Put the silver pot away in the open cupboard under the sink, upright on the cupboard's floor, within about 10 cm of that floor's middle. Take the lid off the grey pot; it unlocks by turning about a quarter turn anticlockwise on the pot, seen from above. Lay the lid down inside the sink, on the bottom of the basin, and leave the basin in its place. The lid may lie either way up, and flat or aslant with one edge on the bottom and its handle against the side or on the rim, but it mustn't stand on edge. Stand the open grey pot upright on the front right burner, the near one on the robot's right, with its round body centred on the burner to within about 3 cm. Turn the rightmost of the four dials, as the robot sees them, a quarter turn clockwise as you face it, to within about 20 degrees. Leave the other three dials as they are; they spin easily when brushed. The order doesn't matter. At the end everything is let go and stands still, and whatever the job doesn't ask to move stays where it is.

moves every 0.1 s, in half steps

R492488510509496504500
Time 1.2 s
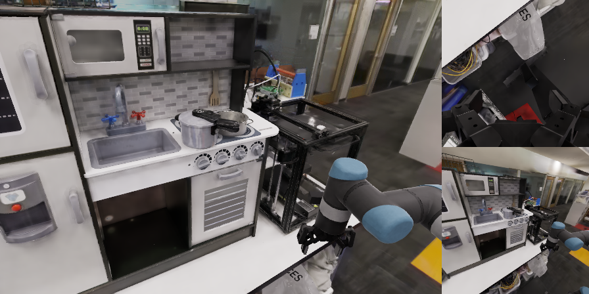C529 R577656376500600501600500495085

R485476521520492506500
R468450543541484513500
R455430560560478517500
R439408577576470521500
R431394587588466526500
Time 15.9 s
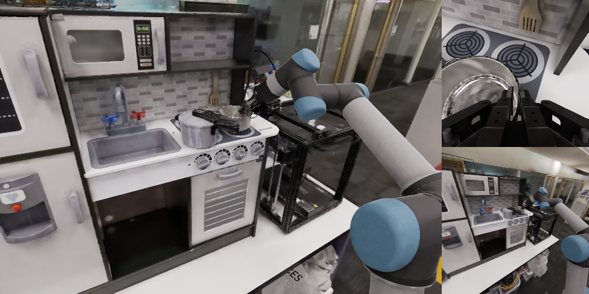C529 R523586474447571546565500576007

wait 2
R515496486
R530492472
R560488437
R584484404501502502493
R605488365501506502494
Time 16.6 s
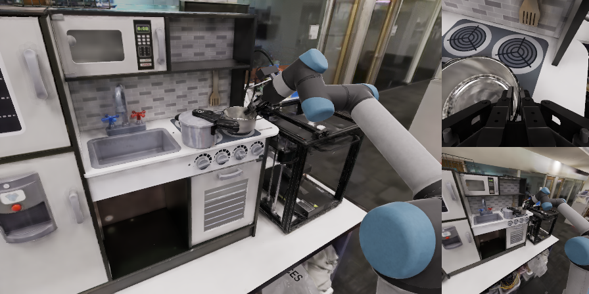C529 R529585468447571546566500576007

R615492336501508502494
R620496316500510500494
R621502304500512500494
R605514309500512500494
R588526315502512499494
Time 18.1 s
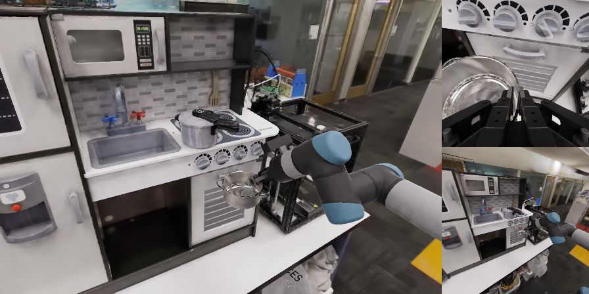C529 R527620410455571555578500563007

R359678423500514500494
R360678424500514500494
R360678424500512500494
R361678423500512500494
R360674433500512500494
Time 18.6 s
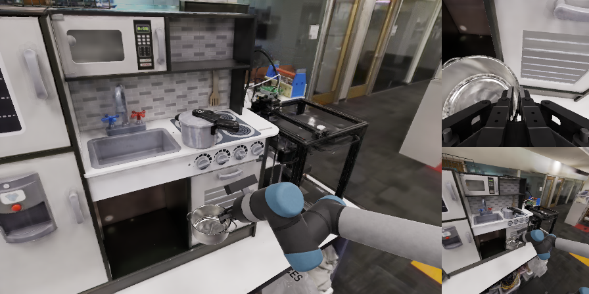C529 R506646400459571557582500558007

R359670443502512499494
R360658466502510499494
R358648486502508499494
R354632519500508500494
R352618546500506500494
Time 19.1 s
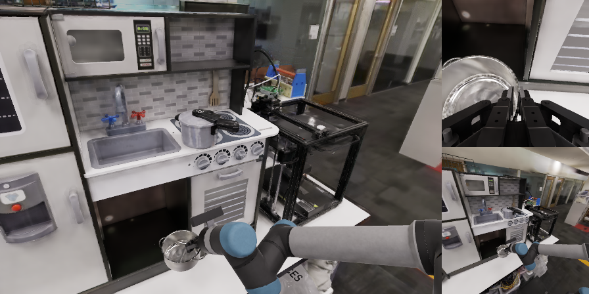C529 R484670396462571559584500554007

R350602580
R348590608
R347580629
R346572646
R348566654
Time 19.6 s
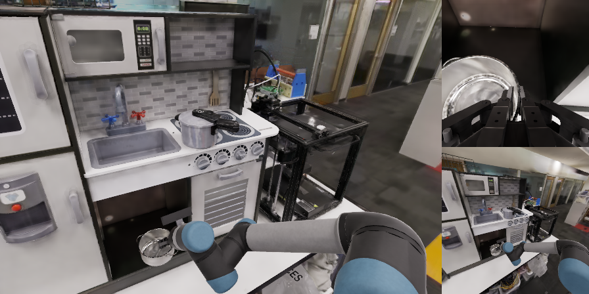C529 R461683412463571560585500552007

R352564657
R371560638
R392556618
R425554584
R450554556
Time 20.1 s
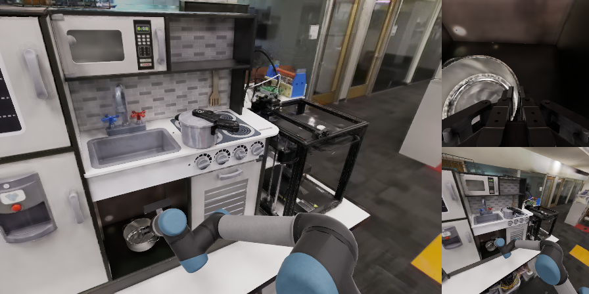C529 R443692432463571560585500552007

R472554531
R486556516
R494544509
R498530504
R499518503
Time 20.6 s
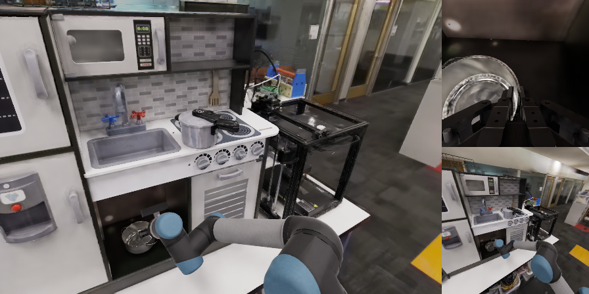C529 R440699434463571560585500552007

R499508503
R501504502
hold
hold
hold
R500500500500500500536
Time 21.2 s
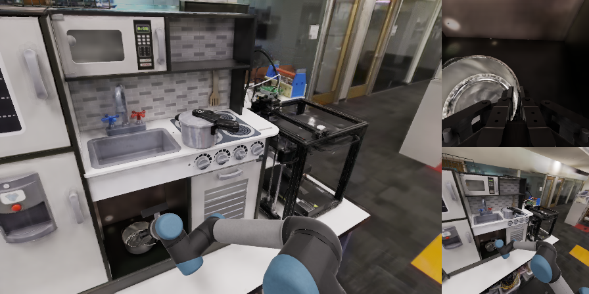C529 R440699435463571560585500552007

R500502500500500500536
R500502500500500500536
R500502500500500500536
R502480496500500500529
R503460493500500500515
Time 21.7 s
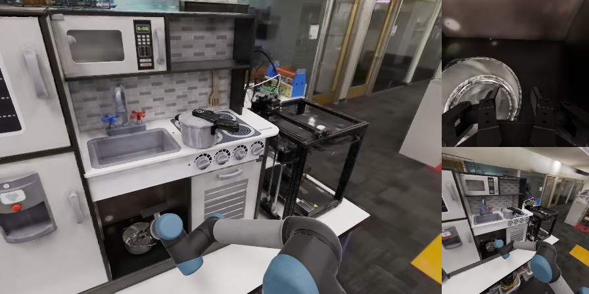C529 R440699435463571560585500552041

R509430480
R513402468
R525392433501496502500
R535390401504494502500
R546390361505490504500
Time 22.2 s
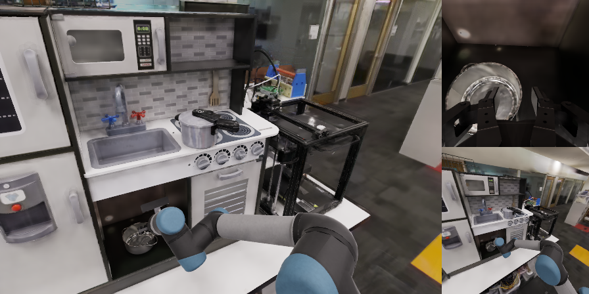C529 R443688428462571560585500553042

R556390332506488506500
R564386318507486507500
R570384312507486507500
R578376328508484509500
R585368347508484509500
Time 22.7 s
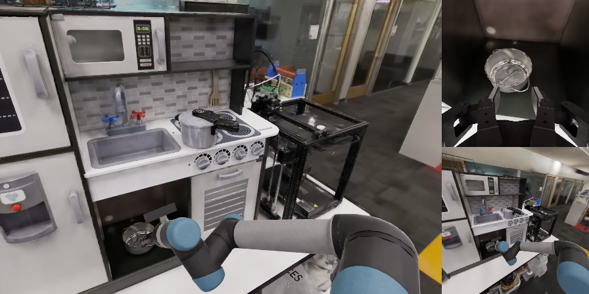C529 R452672403456568559581501559042

R594356381508482509500
R600344410508482509500
R610330449509480511500
R617320477509478511500
R624312504510478513500
